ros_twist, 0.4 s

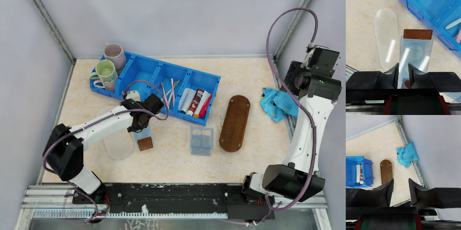R 309 -431 315, 67 -27 -69, -38 -92 0, 47. L 273 166 109, 50 37 -78, 39 -90 -18, 27. Camera -159 -26 964, 49 2 -87, 0 -100 -3

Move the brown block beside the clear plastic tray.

right_twist: {linear: {x: 0.000, y: 0.000, z: 0.000}, angular: {x: 0.00, y: 0.00, z: 0.00}}
right_gripper: {position: 0.046}
left_twist: {linear: {x: -0.001, y: -0.003, z: -0.002}, angular: {x: -0.01, y: 0.01, z: 0.00}}
left_gripper: {position: 0.000}
